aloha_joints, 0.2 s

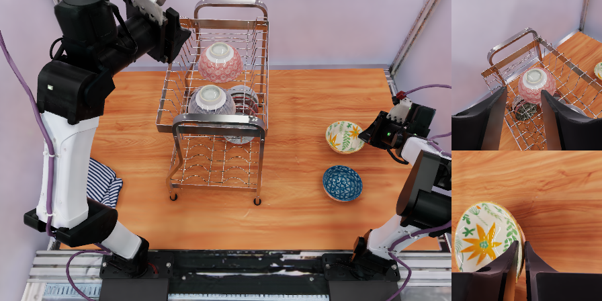R joints -23 92 49 -2 -30 3, 383 -369 89, 76 23 -61, -4 -92 -39, 5. L joints -23 87 136 -55 12 14, 325 139 554, 81 -57 -12, -59 -78 -21, 42. Camera -189 30 962, 51 3 -86, 1 -100 -3
[-0.408, 1.525, 2.382, -0.968, 0.211, 0.244, 0.49, -0.396, 1.600, 0.848, -0.031, -0.529, 0.047, 0.06]

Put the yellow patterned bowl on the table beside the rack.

[-0.408, 1.525, 2.382, -0.968, 0.211, 0.244, 0.48, -0.410, 1.664, 0.757, 0.128, -0.583, 0.073, 0.00]
